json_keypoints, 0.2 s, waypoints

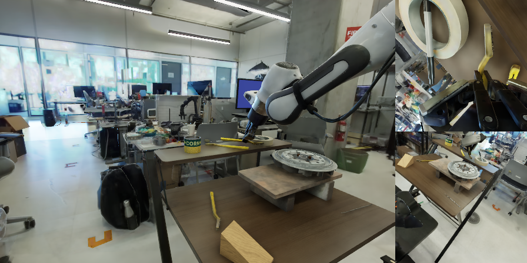R 896 10 161, 55 -4 -83, -66 59 -47, 8. Camera 243 530 358, 89 -40 -20, -40 -91 2
{"arm": {"points": [829.4, 15.2, 261.0, 905.0, 1.7, 167.8, 886.6, 18.4, 154.7]}}

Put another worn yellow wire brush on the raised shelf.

{"arm": {"points": [830.0, 15.0, 258.9, 910.8, -3.0, 169.4, 882.4, 22.8, 149.0]}}
